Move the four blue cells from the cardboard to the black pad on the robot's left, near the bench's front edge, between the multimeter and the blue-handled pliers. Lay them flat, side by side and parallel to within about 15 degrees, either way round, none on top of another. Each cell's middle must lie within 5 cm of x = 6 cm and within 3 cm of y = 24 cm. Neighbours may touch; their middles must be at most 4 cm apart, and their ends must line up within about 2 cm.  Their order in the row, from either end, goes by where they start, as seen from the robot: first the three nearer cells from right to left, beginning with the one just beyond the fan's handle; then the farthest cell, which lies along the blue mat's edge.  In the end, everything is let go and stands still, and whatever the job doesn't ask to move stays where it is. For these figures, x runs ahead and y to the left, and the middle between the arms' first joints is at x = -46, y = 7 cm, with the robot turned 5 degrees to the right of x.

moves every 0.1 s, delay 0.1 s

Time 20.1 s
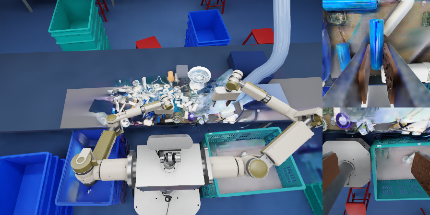C561 R595752393499600498600501504085 L502827406500600500600500502013

L500486501
L499487501
L499488500
L500493500
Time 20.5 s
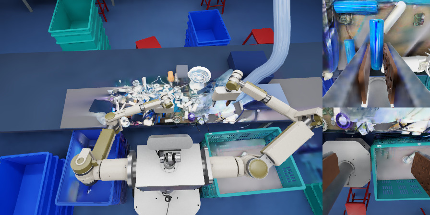C561 R595752393499600498600501504085 L502822407500600500600500502013

hold
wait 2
L499501501
L497501501500503500500
L494500502500507500500
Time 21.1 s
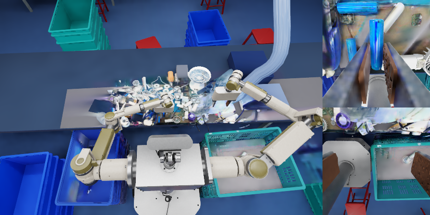C561 R595752393499600498600501504085 L502821407500600501600500501013

L489501503500509500500
L486502504500511500500
L483502505500513500500
L481501505500516500500
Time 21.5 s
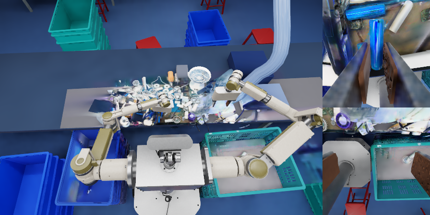C561 R595752393499600498600501504085 L497821408499600500599501486013

L479501505500518500500
L477502505500519500500
L475502505500520500500
L473502505500522500500
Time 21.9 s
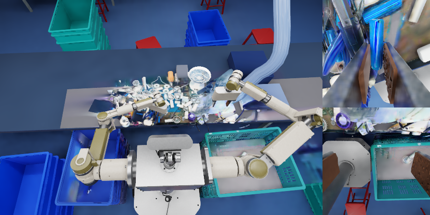C561 R595752393499600498600501504085 L488822409500600500591501458013

L472501504500523500500
L471501503500523500500
L471501503500523500500
L471501503500523500500
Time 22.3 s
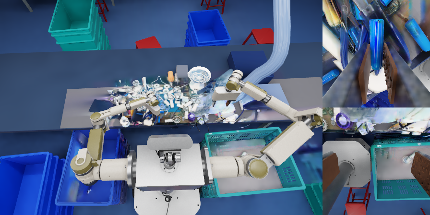C561 R595752393499600498600501504085 L477822410500600500570500429013

L471500501500524500500
L471500501500524500500
L472500500500522500500
L473500499500521500500
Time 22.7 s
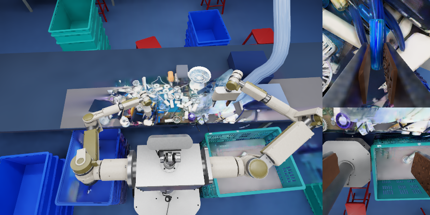C561 R595752393499600498600501504085 L465822410500600500539500408013

L475499499500521500500
L476499499500520500500
L478499498500518500500
L480500498500516500500
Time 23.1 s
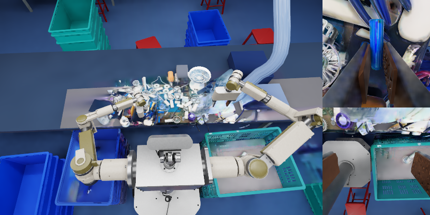C561 R595752393499600498600501504085 L455822409500600500509500400013

L483500498500514500500
L486499499500512500500
L489499499500510500500
L492500499500507500500
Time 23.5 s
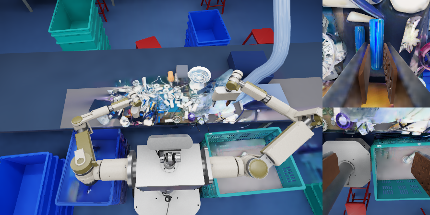C561 R595752393499600498600501504085 L449821409500600500488500401013

L495500499500503500500
L498500499
hold
hold
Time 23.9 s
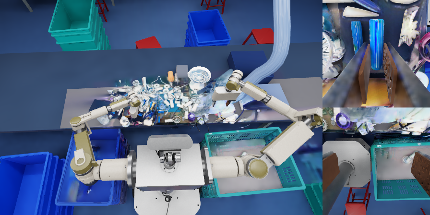C561 R595752393499600498600501504085 L447821408500600500483500401013

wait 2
L499506501
L500511500
L500513500
L500514500
L499512500
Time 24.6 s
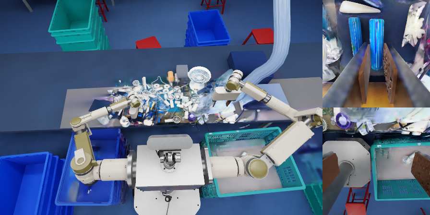C561 R595752393499600498600501504085 L446825409500600500484500401013

L500511499
L500509499
L500508500
L501505503
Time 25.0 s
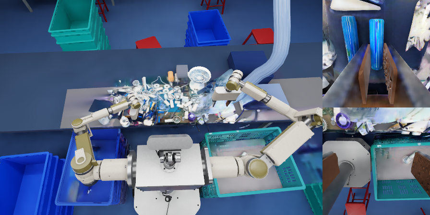C561 R595752393499600498600501504085 L446829409500600500484500401013

L501502505
L502500506
L502500506
L502500506
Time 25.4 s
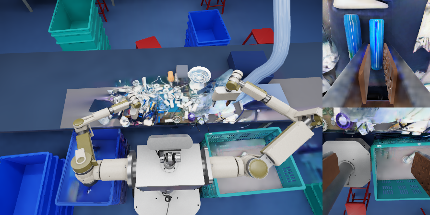C561 R595752393499600498600501504085 L447831410500600500484500401013

L501500506
L501500506
L502500507
L501500503500500500505
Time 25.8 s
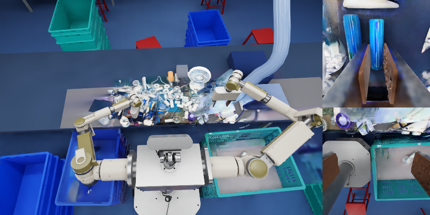C561 R595752393499600498600501504085 L447831413500600500484500401013

L500499500500500500505
L500497500
L500495500
L500492500
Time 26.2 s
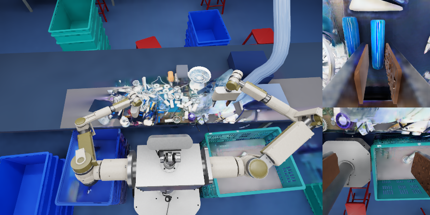C561 R595752393499600498600501504085 L448830413500600500484500401017

L501489500
L501488501500501500508
L500489501500500500508
L500489500
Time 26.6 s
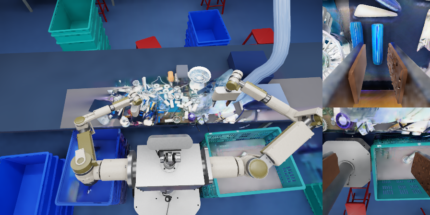C561 R595752393499600498600501504085 L449826413500600500483500401024

L499488500
L500489500
L500490501
L500494501
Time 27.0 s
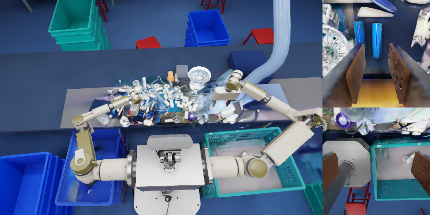C561 R595752393499600498600501504085 L448821413500600500483500401025

L500498500
hold
hold
hold
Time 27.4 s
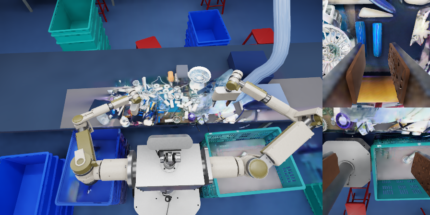C561 R595752393499600498600501504085 L448820413500600500483500401025

hold
L502500500500498500500
L505500499500495501500
L507501498500493501500
L510501497500491500500
L511501497500489500500
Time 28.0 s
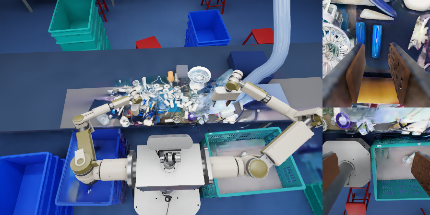C561 R595752393499600498600501504085 L450820413500600500493500400025

L513502497500488500500
L514502496500486500500
L516502494500484500500
L518502494500483500500
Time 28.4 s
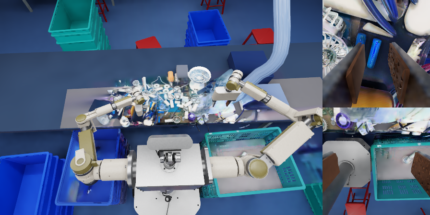C561 R595752393499600498600501504085 L455820412500600500514500401025

L519502494500482500500
L519501493500481500500
L520501493500480500500
L520501493500480500500
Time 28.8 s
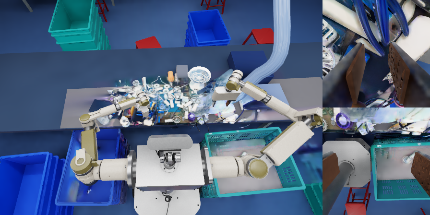C561 R595752393499600498600501504085 L463821409500600500542500409025

L521502492500480500500
L522502491500479500500
L522501490500479500500
L521500491500480500500
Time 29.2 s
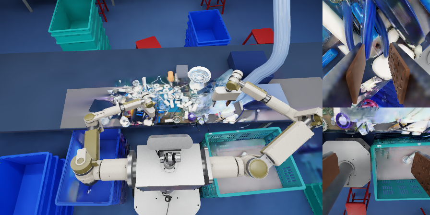C561 R595752393499600498600501504085 L472822406500600500569500427025

L521500491500480500500
L521501491500480500500
L519501491500481500500
L518500491500482500500
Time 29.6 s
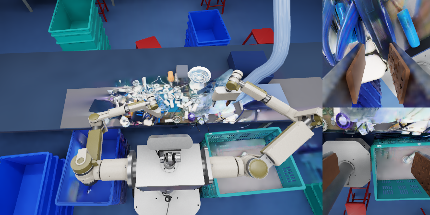C561 R595752393499600498600501504085 L480822403500600500588500453025

L518500491501483500500
L517500491501484500500
L515500492500485500500
L514500493500486500500
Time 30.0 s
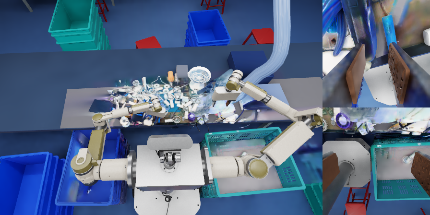C561 R595752393499600498600501504085 L487822400500600501597500477025

L512499494500488500500
L510499494500491500500
L508500495500493500500
L506500497500495500500
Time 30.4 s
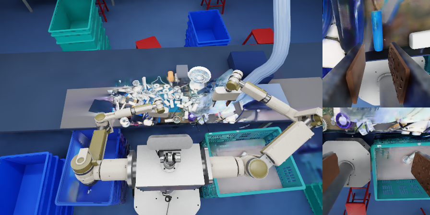C561 R595752393499600498600501504085 L492822397500600501600500494025

L503500498500497500500
hold
hold
hold
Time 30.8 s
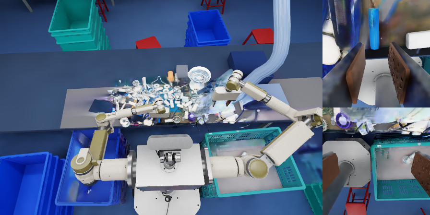C561 R595752393499600498600501504085 L493822397500600501600500498025

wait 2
L500504504500500500495
L500508508500499500495
L500512506
L500513504
L500513502
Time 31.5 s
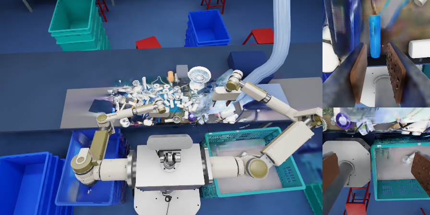C561 R595752393499600498600501504085 L492825399499600501600501499021

L500513500
L500511499
L500509500
L500505500500500500489
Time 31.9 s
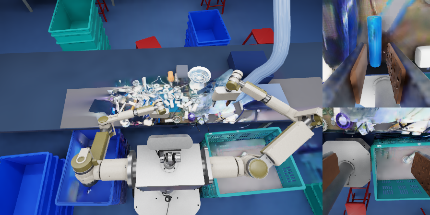C561 R595752393499600498600501504085 L492830399499600501600501499021

L500501500500500500489
hold
hold
hold
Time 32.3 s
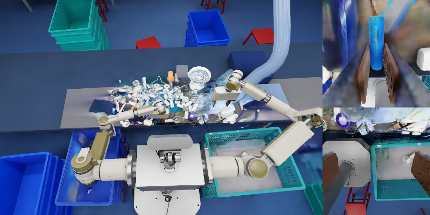C561 R595752393499600498600501504085 L492831399499600501600501499014

L500495500500500500506
L500490500
L500487500
L500486500
L500486500
L500487501
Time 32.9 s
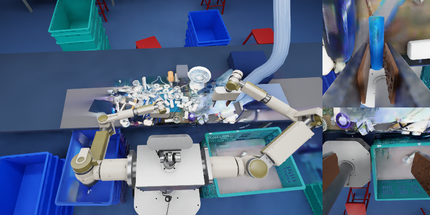C561 R595752393499600498600501504085 L494826398500600501600500498014

L500488501
L500488500
L500493500
L500498501
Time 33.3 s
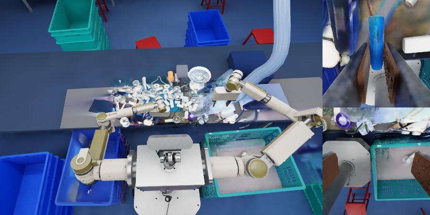C561 R595752393499600498600501504085 L494821399500600501600500498014

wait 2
L499500500
L497500500500502500500
L495500502500505500500
L493501503500508500500
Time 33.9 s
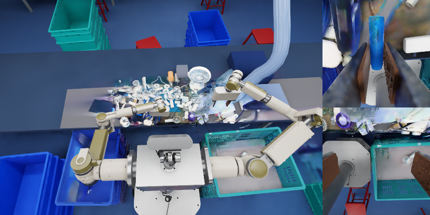C561 R595752393499600498600501504085 L493821399500600501600500496014

L490501504500510500500
L487501504500512500500
L486501505500513500500
L484501505500515500500
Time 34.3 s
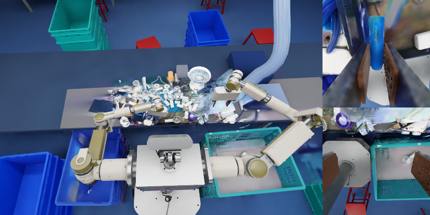C561 R595752393499600498600501504085 L488821400499600501598501479014

L482501506500517500500
L481501506500518500500
L480501506500519500500
L479501506500520500500
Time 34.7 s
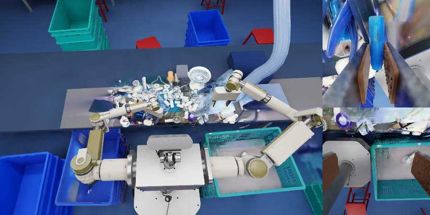C561 R595752393499600498600501504085 L481822402500600501589501454014

L478500506500521500500
L478500506500521500500
L477500506500522500500
L477500505500522500500
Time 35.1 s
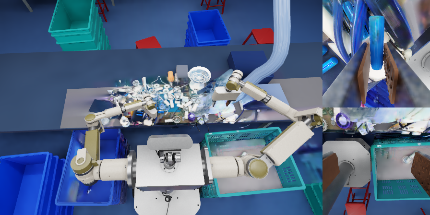C561 R595752393499600498600501504085 L472822404500600500569500427014

L477500505500521500500
L478500504500521500500
L478500504500521500500
L478500503500520500500
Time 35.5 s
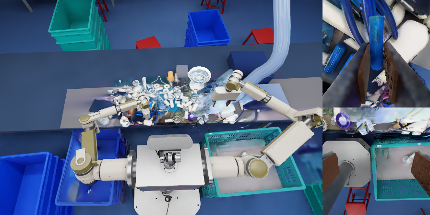C561 R595752393499600498600501504085 L463822406500600500540500409014

L479500503500519500500
L480500503500519500500
L482499502500518501500
L484499501500516501500
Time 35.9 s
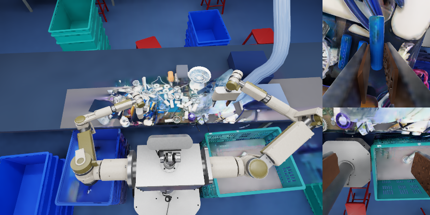C561 R595752393499600498600501504085 L455822407500600500511500401014

L486499501500514500500
L486500501500512500500
L488500501500510500500
L491500501500508500500
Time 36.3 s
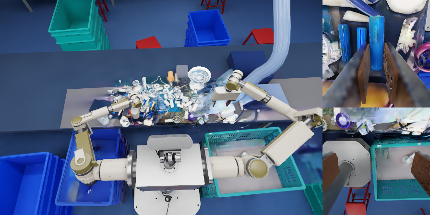C561 R595752393499600498600501504085 L449821407499600500490500400014

L494499501500506500500
L497499500500503500500
hold
hold
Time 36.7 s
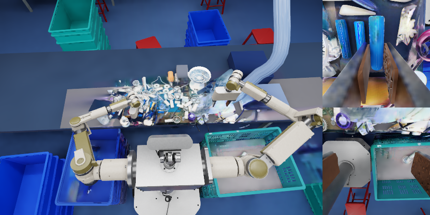C561 R595752393499600498600501504085 L447821407499600500483500401014

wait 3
L500506500
L500511500
L500514500
L500514500
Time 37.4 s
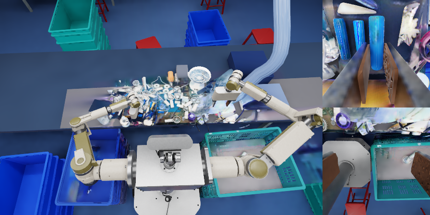C561 R595752393499600498600501504085 L446824407499600500484500401014

L499513500
L500512500
L500510499
L500509499
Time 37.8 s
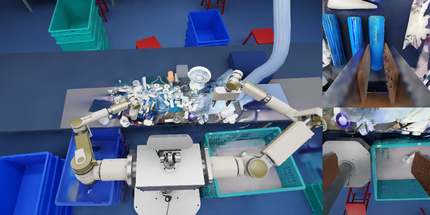C561 R595752393499600498600501504085 L446829408499600500484500401014

L500505500500500500514
L500501500500500500505
hold
hold
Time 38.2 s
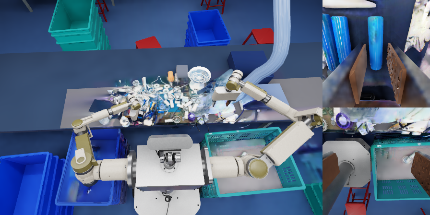C561 R595752393499600498600501504085 L446831407499600500484500401021

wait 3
L500498500
L500495500
L500491500
L500488500
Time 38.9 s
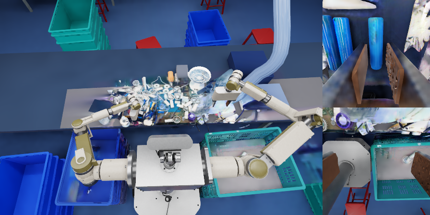C561 R595752393499600498600501504085 L446830407499600500483500401020

L500488500
L500488500
L500488501
L500488501
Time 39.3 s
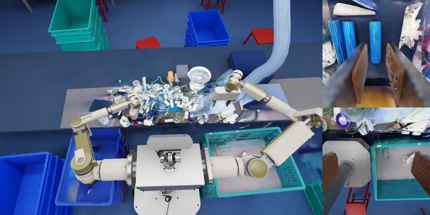C561 R595752393499600498600501504085 L447825407500600500483500402020

L500489500
L500489500
L500494500
hold
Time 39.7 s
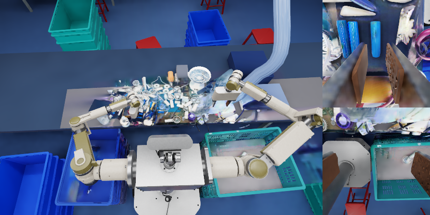C561 R595752393499600498600501504085 L447820407500600500483500402020

hold
hold
L506500503
L523503509502498500500
L545505515504495500500
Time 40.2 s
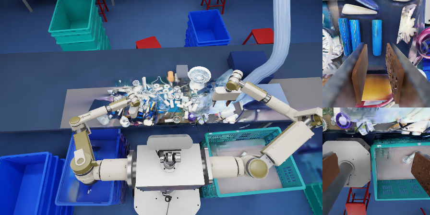C561 R595752393499600498600501504085 L448820409499600501484501401020

L565506516505495500500
L577505514506495499500
L581503508506495499500
L576500503505495499500
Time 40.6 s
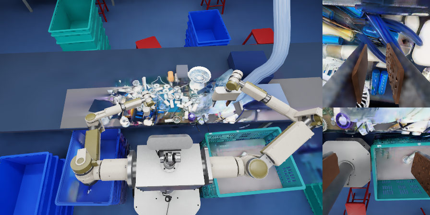C561 R595752393499600498600501504085 L474822417499600509494509401020

L563498499504496498500
L540499497503498499500
L516500498
L504500499
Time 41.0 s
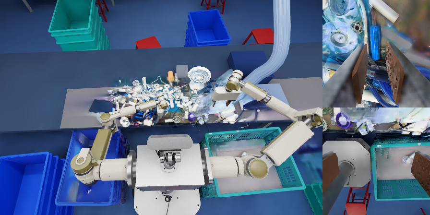C561 R595752393499600498600501504085 L496822417500599514498514401020

hold
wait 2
L500501500500500500505
L501503501500500500505
L501504501
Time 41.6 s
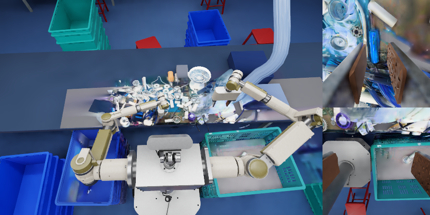C561 R595752393499600498600501504085 L497822417500599514499514401023

L501503501
L501503501
L501503501
L501502501
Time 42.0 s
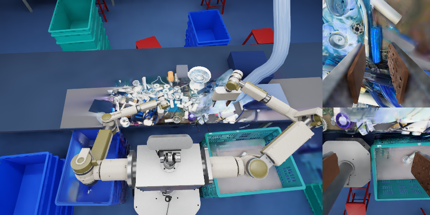C561 R595752393499600498600501504085 L496823418499599514499514401024

L501502501
L501503500
L501503500
L501502501
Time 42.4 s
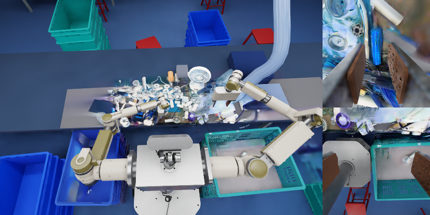C561 R595752393499600498600501504085 L496824418499599514499514401024

L500502501
L501502501500501500500
L501502501
L501502501
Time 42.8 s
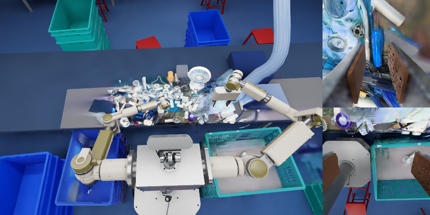C561 R595752393499600498600501504085 L496825419499599514499514401024

L501503500
hold
hold
hold
